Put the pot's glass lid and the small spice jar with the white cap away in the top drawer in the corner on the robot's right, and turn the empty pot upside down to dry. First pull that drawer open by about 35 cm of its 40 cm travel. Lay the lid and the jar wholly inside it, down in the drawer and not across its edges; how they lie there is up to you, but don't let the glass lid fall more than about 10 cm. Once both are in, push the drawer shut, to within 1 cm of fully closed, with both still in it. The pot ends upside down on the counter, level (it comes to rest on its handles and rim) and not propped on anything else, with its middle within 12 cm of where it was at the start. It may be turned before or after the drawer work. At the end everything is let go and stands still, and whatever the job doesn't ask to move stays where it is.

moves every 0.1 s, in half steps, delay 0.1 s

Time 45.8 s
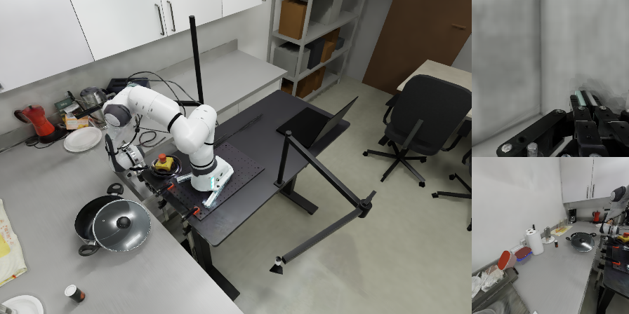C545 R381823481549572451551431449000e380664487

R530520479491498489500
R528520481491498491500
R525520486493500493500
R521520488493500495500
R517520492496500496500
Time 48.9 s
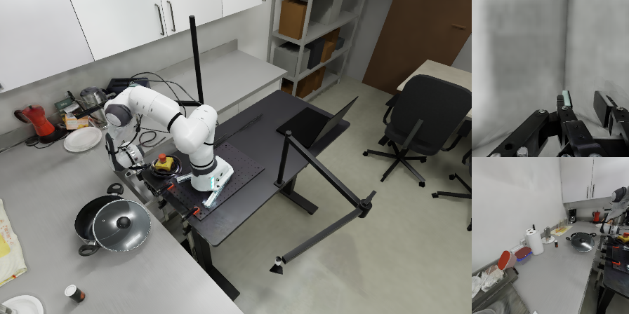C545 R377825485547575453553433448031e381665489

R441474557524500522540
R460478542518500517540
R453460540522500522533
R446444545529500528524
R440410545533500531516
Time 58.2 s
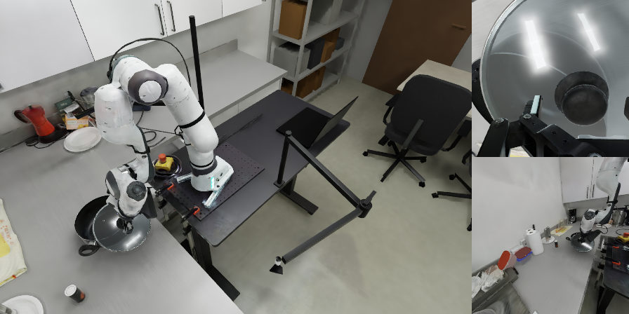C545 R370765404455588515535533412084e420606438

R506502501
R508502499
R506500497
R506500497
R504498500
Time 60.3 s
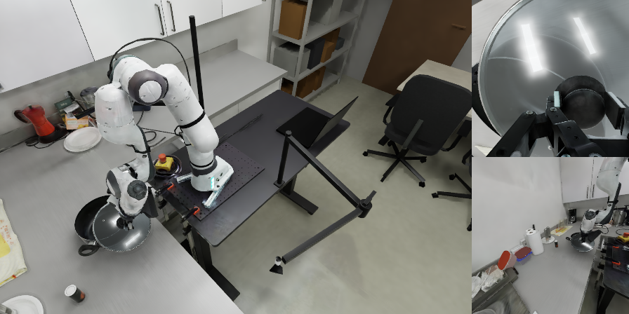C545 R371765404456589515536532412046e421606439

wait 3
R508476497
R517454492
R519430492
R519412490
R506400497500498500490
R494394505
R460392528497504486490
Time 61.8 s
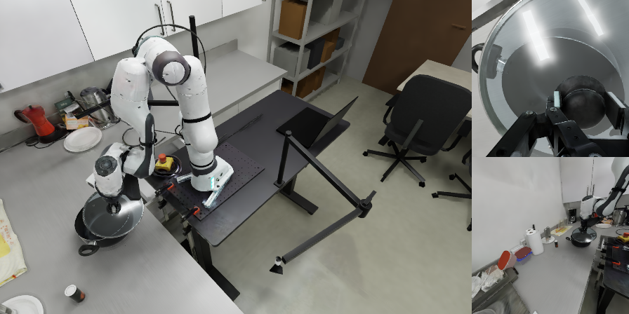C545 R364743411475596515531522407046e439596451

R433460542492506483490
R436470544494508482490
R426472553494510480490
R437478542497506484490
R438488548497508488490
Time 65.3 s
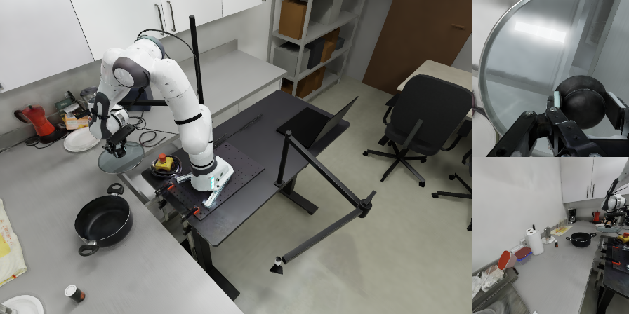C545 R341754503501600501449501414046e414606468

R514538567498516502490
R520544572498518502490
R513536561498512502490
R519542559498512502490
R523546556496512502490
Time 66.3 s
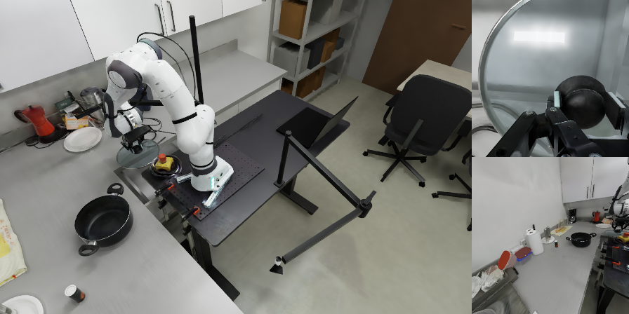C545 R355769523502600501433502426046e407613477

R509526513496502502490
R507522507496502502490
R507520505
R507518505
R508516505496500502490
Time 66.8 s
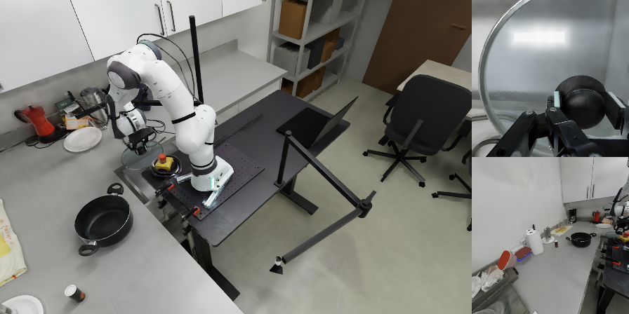C545 R359773525503600500430502428046e405615480

R510516505
R510514505494500503490
R508514503
R504510504e497506508
R500506502
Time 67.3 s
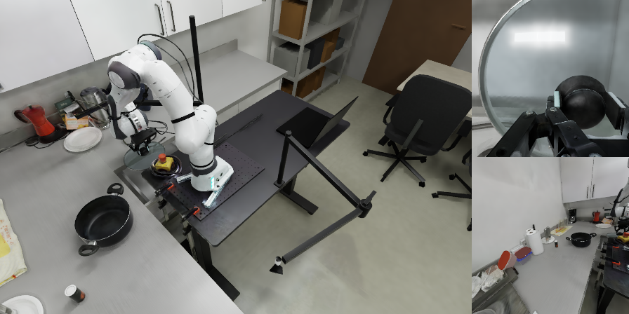C545 R361775526504600499430502429046e404617482

R496504500
R496502500
R494502501
R494502501
R494502501
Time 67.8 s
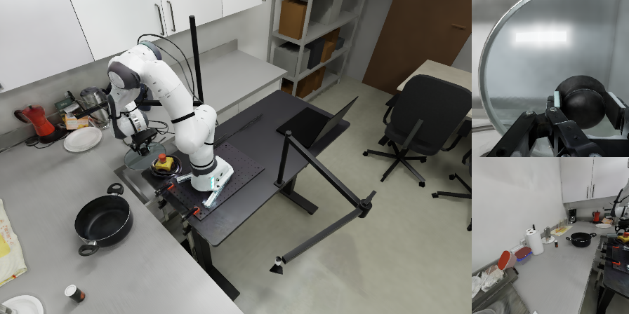C545 R362776526503600498430500429046e404617482

R494502501
R496502502
R496502502
hold
hold
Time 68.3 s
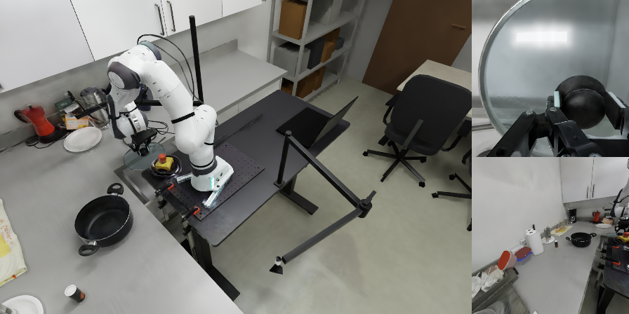C545 R361776526502600497430500428046e404617482

hold
hold
hold
hold
hold
hold
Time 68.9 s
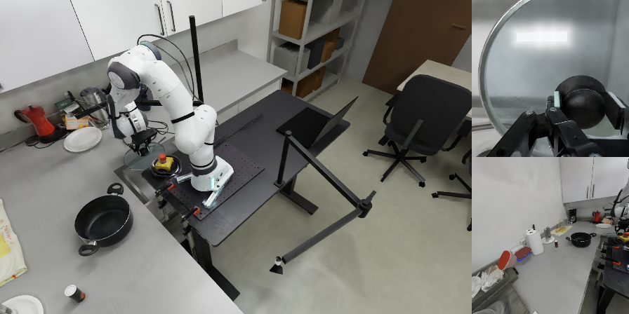C545 R361776526502600497430500428046e404617482

R527502484498500496490
R553506469493500493490
R563508462493500491490
R571512458489500489490
R570516456489500489490
R555528465487500489490
R542542476485500487490
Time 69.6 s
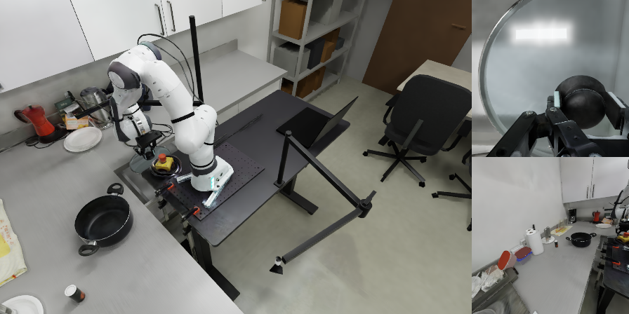C545 R371780521508599493430501428046e403618483

R527564486485500487490
R517584492485502487490
R510574497489502489490
R506580501491500491490
R506582503493500493490
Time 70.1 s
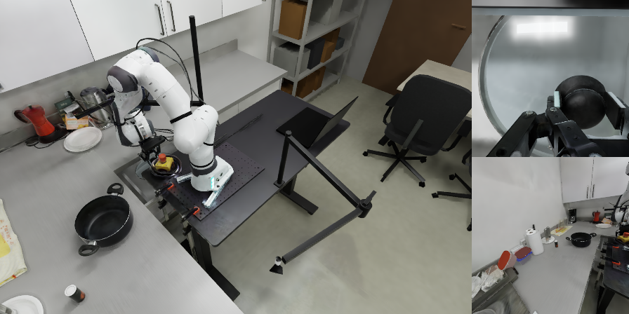C545 R375791519514598487430500429046e399625488

R505582516496500498490
R505582532500500502490
R505580554505502506490
R506578568507502505490
R505556552504500504490
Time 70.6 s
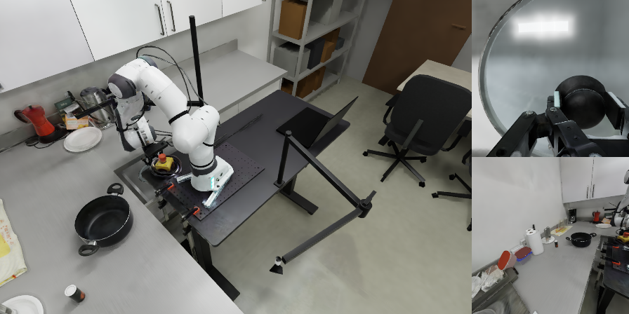C545 R376804524513598487430500429046e394637495

R504556550505500506490
R502560550505500506490
R505568556507500507490e498568544
R509574561507500507490
R510564549507500505490
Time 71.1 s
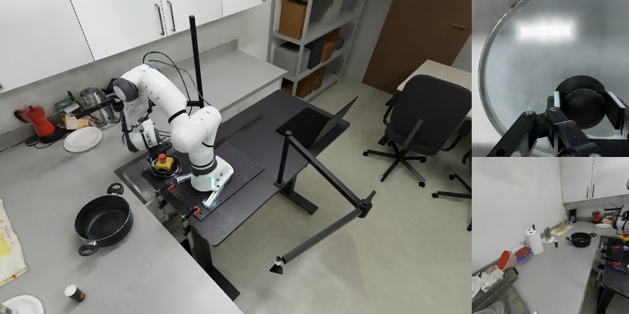C545 R376815535509599491430500429046e394647504

R510560541504500504490
R507554534504498504490
R504548528
R504536520
R503534514502498502490
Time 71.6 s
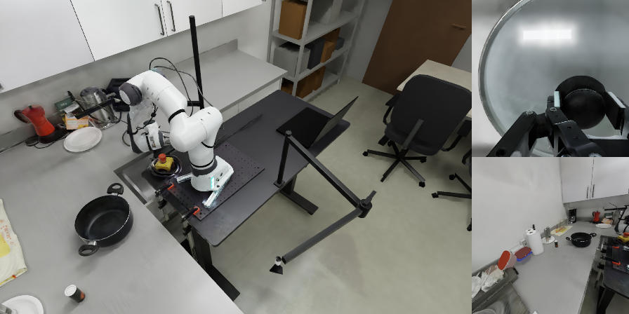C545 R378824543506600494430500429046e395657511

R503530508
R504530504502498502490
R506528501
R506526499
R506526499502500500490
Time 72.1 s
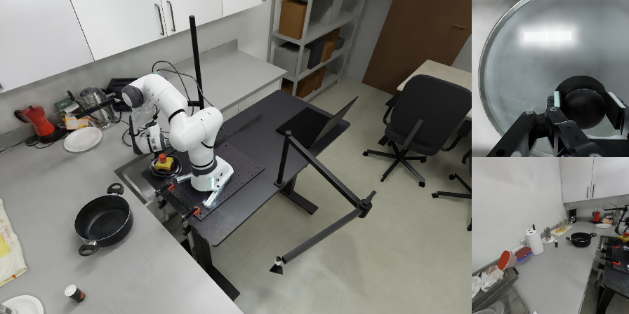C545 R377829545504600495430499429046e395662513

R506526499
R506520497
R506516497
R506510495
R508508495
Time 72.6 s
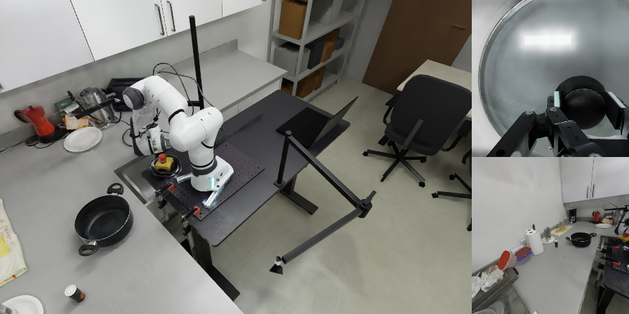C545 R377831546504600496429500429046e395665514

R509508493
R509506493
R509506493
R508504495
R506502495
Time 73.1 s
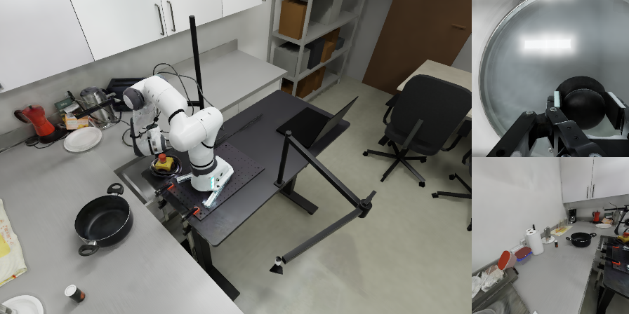C545 R377832546504600496429500429046e395666514

R504500498
hold
hold
hold
R500498500502498500526
R500498500502498500526
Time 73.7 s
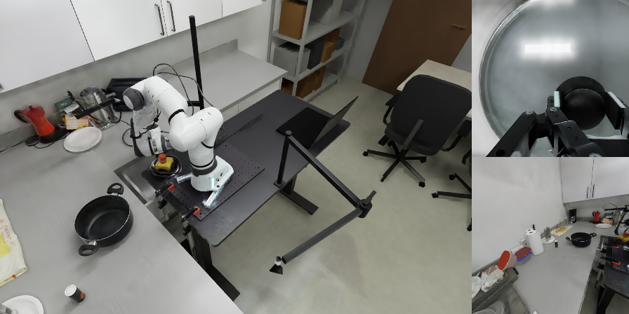C545 R378833545504600496429500429046e395666514

R500498500500498500526
R502498496500498500520
R502498496500498500511
R502498496
R502498496
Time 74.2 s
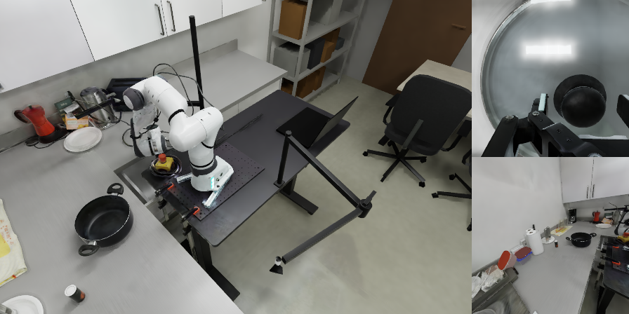C545 R378833545504600497430500429072e395666514

hold
hold
hold
hold
hold
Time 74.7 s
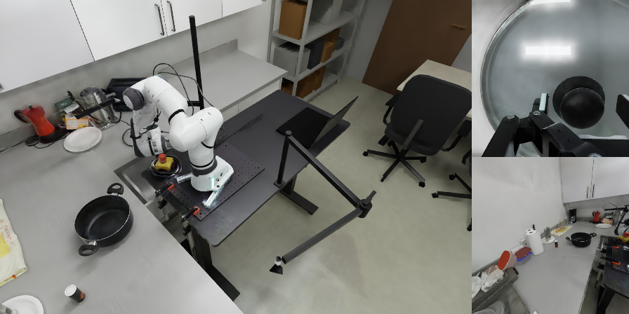C545 R378832545504600496430500428071e395665513

hold
R489454489
R478408478500502502500
R467368463502500502500
R459344449502502502500
R454338432502502502500
R453342420502502500500
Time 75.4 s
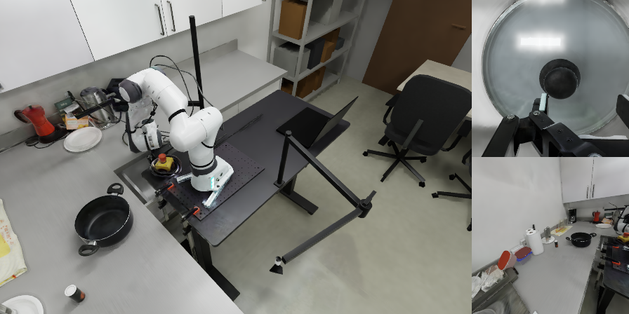C545 R372816542501600498432500426071e396651508

R452352412500500500500
R450360410500498498500
R446366406500498498500e512388366
R443370405500498498500
R441376399500496498500
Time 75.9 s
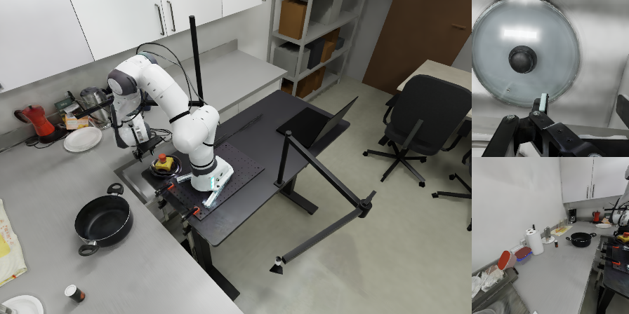C545 R360791528500600500437500422071e397629489

R440380393498492498500
R444384389498490498500
R448388388498488498500
R451394382498486498500
R455398377498484498500
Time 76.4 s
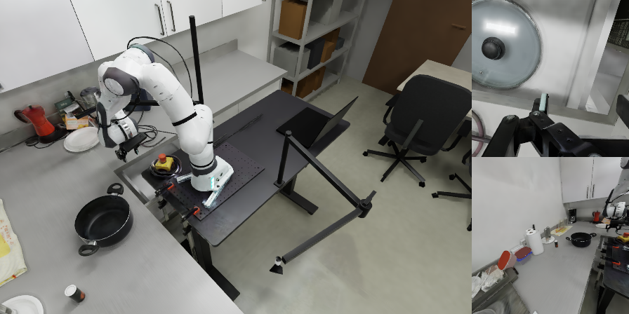C545 R349772510499600501445500417071e402615471

R462416387498486498500
R469432398500490498500
R474444410500492496500
R480460435
R480468433500498498500
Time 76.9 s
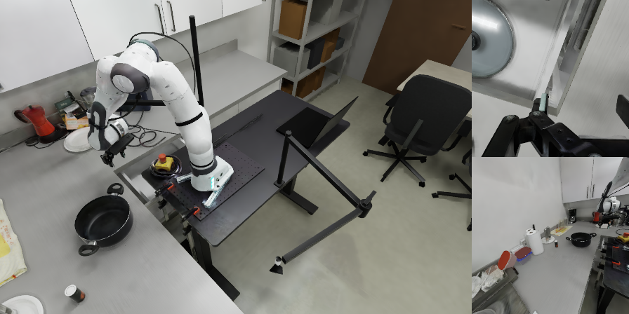C545 R341757487499600500457500410071e413607461

R480472428500498498500
R478474416500496498500
R480476428
R483476421500498498500
R485476417500498498500
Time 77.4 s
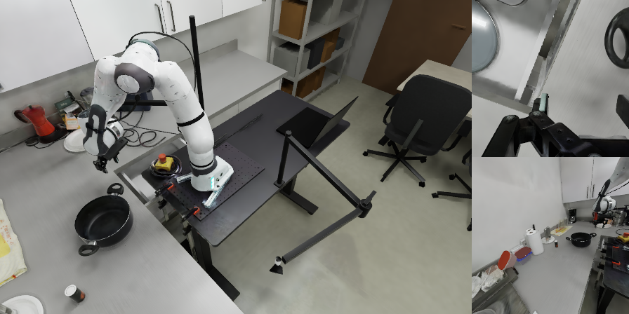C545 R338754474499600500462500407071e416605457

R486476407500498496500
R487478421
R489480419500500498500
R489480417500498498500
R490478407
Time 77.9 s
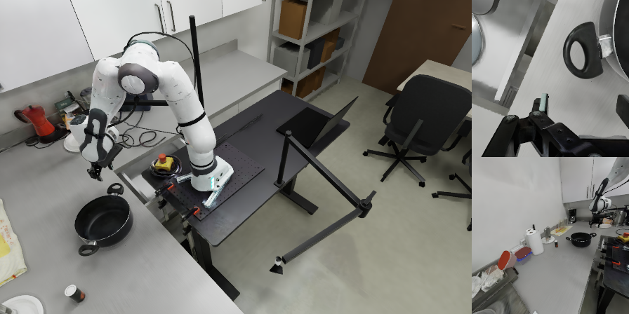C545 R337751459499600500467500406071e419604454

R491480420500500498500
R493480416500500498500
R494480414502500498500
R496480404502500496500
R495482418
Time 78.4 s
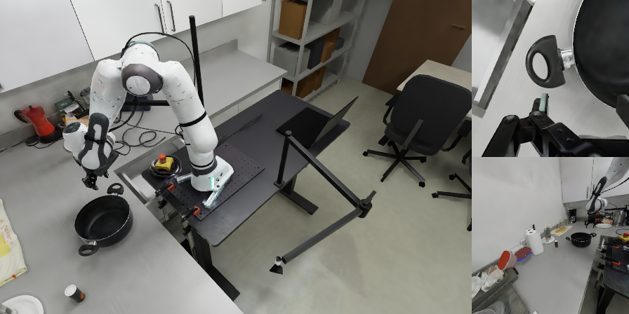C545 R338750444499600500471499404071e421603450

R495484416502502496500
R494484414502500498500
R496484406
R495486420502502498500
R497486416502502498500
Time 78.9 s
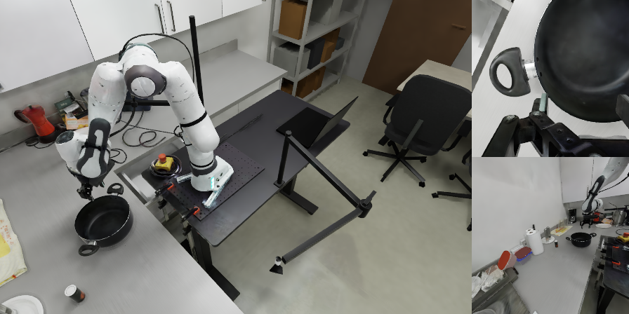C545 R339748430499600499475499403071e422603447

R496488414502500496500
R498488404
R495490418502502498500
R494494414504502498500
R494498412504500498500
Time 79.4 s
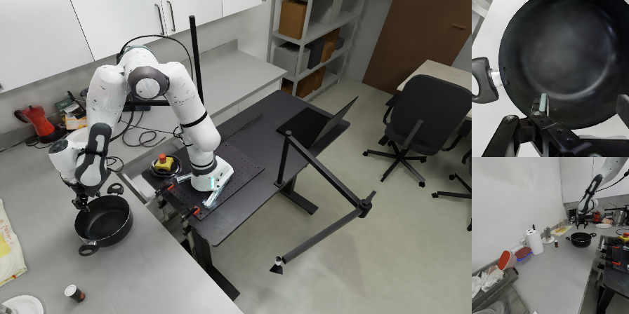C545 R341746414499600498478498402071e424603444

R495500402
R493502416
R492504412504502496500
R490504409504500496500
R491504400
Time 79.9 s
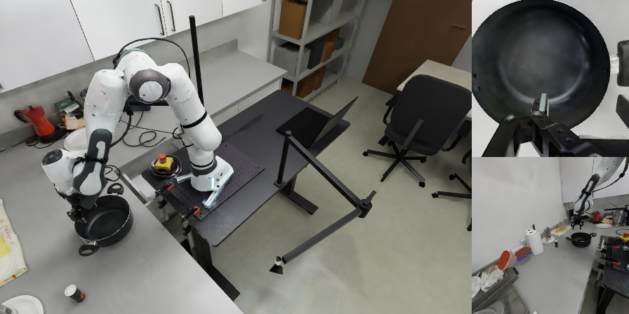C545 R342745399499600498482498402071e424604440

R490506415506502497500
R490508411506502497500
R490510407506500497500
R491510396
R490510411504502498500
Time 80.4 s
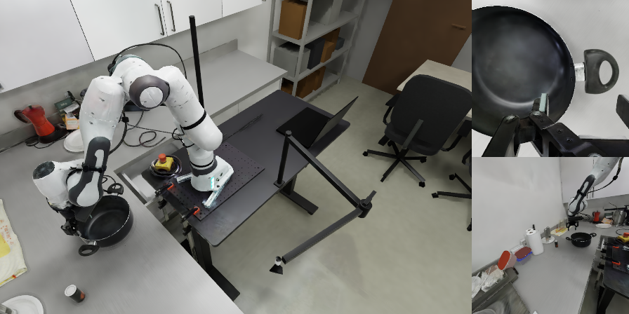C545 R343744384499600498485498401071e422607434

R492514408504502498500
R492516406506500497500e484538437
R493516396506500497500e486544433
R494514408
R494518404504502498500
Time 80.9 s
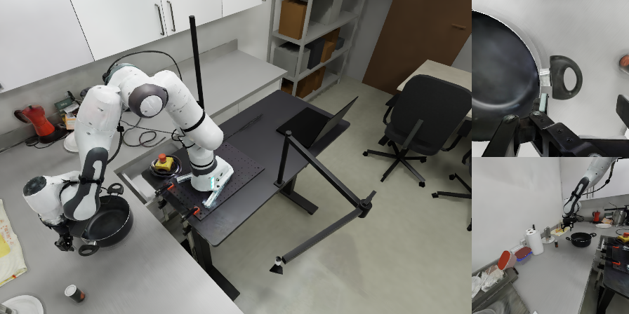C545 R344745369499600498489498401071e421610428

R494518404
R493520398504502496500
R496518408504504496500
R498520412
R499520420504504496500
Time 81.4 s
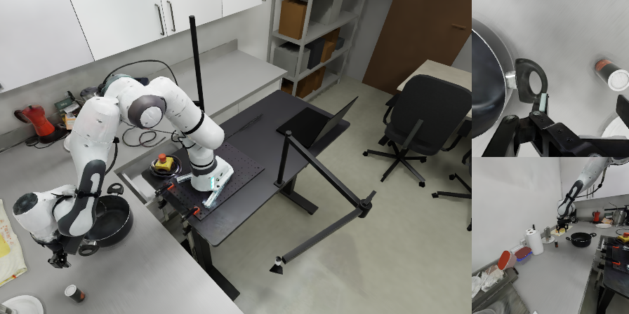C545 R344746355499600499493499400071e419615421

R499518426
R500518434
R499516442502504498500
R502516450502506498500
R502514454502506498500
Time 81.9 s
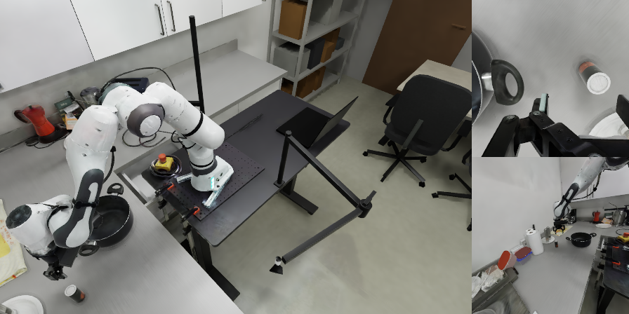C545 R344748346499600499494499400071e418620416

R502512458504506496500
R504512457504506496500
R504512457504506496500
R505512461502506498500
R505512467502506498500
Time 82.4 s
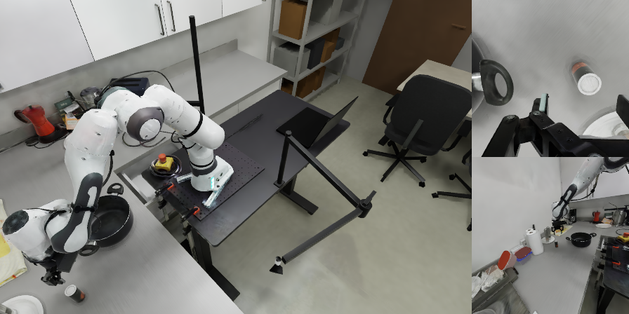C545 R344748342499600499495499400071e417622414

R504512474502506498500
R504510476502506498500
R504510478502506498500
R504508480502506498500
R503506486
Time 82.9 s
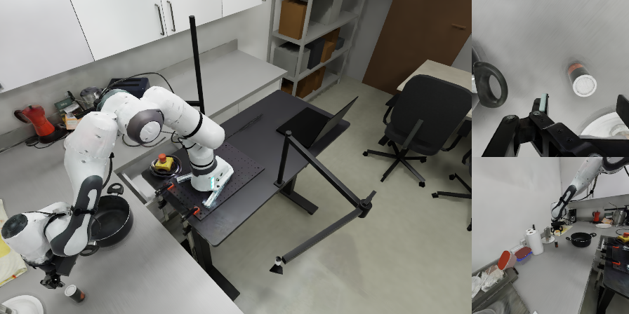C545 R345749340499600499494499400071e417623413

R499502494
hold
R496498504
R498498504
hold
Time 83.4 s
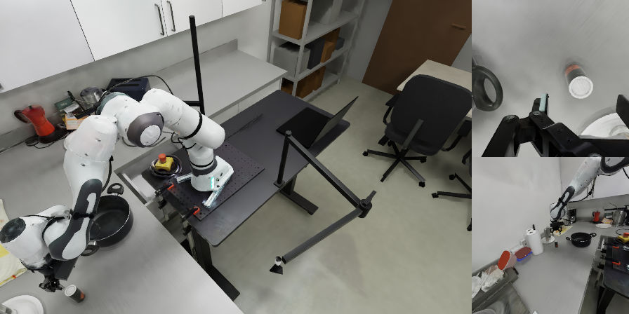C545 R344750338500600500492500400071e417625411

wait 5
R492526495
R481552486
R468578479
R468566477
R464576475
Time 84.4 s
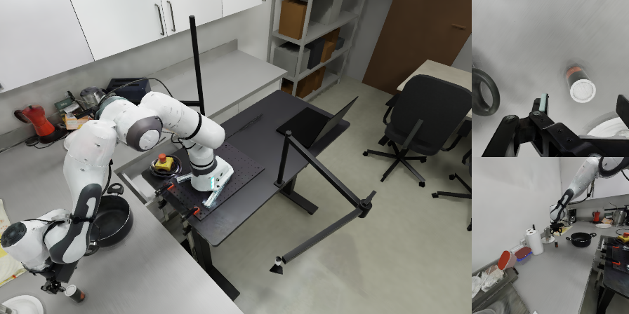C545 R344756338501600501491501400071e416628409

R464578475
R466572477
R470570481
R476564484
R481556486
